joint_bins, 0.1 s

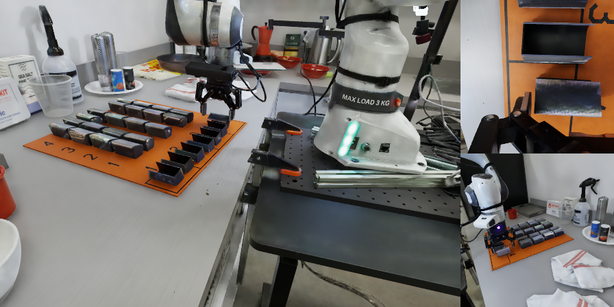R joints 34 32 -42 -148 74 158 18, 363 -134 32, 1 4 -100, 100 -7 1, 88. Camera 94 594 350, 25 -83 -50, -95 -32 5

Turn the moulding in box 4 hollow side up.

127 127 129 128 129 129 127 255
